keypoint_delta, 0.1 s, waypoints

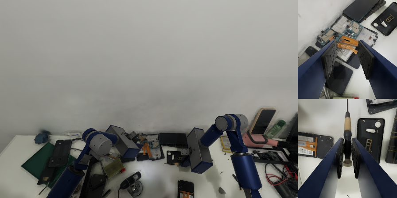R 169 659 302, -25 97 1, 7 1 100, 12. L -51 652 400, 48 78 39, 64 -1 -77, 34. Base. Camera 748, 0 66 75, 100 0 0

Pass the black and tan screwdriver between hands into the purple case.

R501500500499500512498500488 L583498483510498426550498456 B500500499
